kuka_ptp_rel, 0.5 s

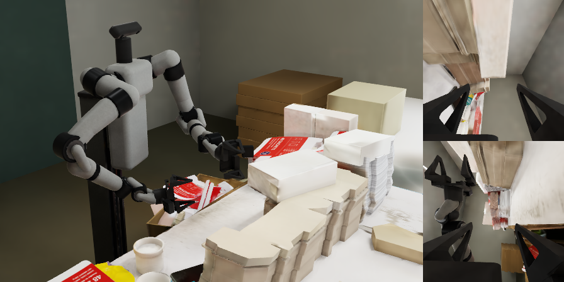R joints 14 70 -58 -120 116 -27 -52, 290 -94 89, 87 49 9, 7 6 -100, 86. L joints -13 19 -54 -106 107 -17 2, 496 -135 244, 77 -63 1, -2 0 100, 90. Camera 928 -1587 881, -33 88 -34, 94 35 0

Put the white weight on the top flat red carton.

R: GRIP(87.5)
L: PTP_REL {A1 -1.43, A2 -5.91, A3 0.13, A4 6.49, A5 -0.26, A6 -1.23, A7 0.02}
L: GRIP(89.8)
